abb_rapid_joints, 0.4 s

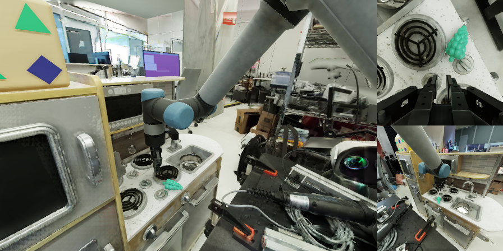R joints -184 -46 98 -142 -91 114, 648 80 105, 1 -2 -100, -88 48 -2, 15. Camera 229 398 484, 59 -72 -36, -76 -65 4
MoveAbsJ [-184.5,-46.3,97.9,-142.5,-90.8,114.2], vmax, fine, tool0;
g_MoveTo 15.1;

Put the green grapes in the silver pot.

MoveAbsJ [-184.1,-47.5,103.6,-150.6,-93.1,118.5], vmax, fine, tool0;
g_MoveTo 55.7;
